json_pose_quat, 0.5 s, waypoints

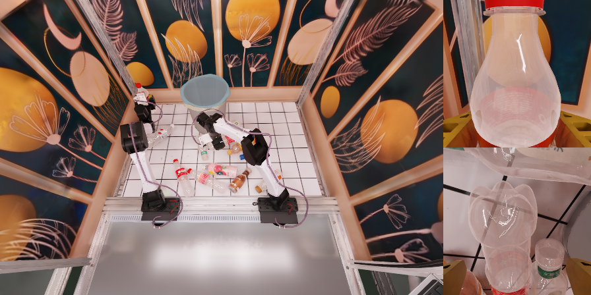R 365 16 78, 25 -4 -97, 88 42 21, 83. L 620 466 195, 96 25 11, 26 -97 0, 59. Camera -211 -42 954, 51 3 -86, 0 -100 -3
{"right": {"position": [0.365, 0.016, 0.078], "rotation": [0.118, 0.536, 0.834, 0.051], "gripper": 0.083}, "left": {"position": [0.620, 0.466, 0.195], "rotation": [0.097, -0.660, -0.085, -0.740], "gripper": 0.059}}

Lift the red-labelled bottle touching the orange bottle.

{"right": {"position": [0.366, 0.009, 0.038], "rotation": [0.110, 0.537, 0.836, 0.026], "gripper": 0.077}, "left": {"position": [0.621, 0.465, 0.158], "rotation": [0.095, -0.676, -0.091, -0.725], "gripper": 0.054}}
